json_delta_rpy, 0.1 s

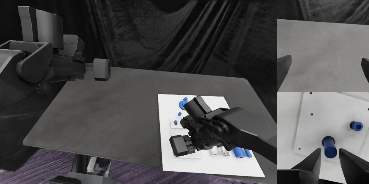R 196 -147 68, 8 3 -100, 29 -96 0, 22. L 352 241 290, 79 -2 -62, -1 -100 2, 86. Camera 43 40 553, 64 7 -77, 10 -99 0

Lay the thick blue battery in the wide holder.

{"right": {"position": {"x": -0.7, "y": -2.5, "z": 2.4}, "rotation": {"roll": -0.1, "pitch": 0.2, "yaw": 0.0}, "grip": 0.52}}
